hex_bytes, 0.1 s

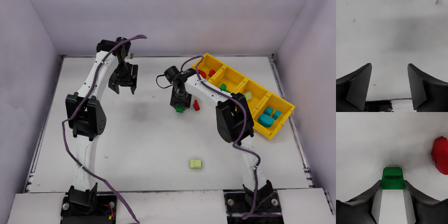R 64 917 569, 5 95 31, 99 0 -17, 31. L -173 818 586, 4 98 19, 100 -4 -4, 60. Camera 952, 1 86 51, 100 -1 0

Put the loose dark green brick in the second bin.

85A8136F781A83280DFFF8008008008008008005D7
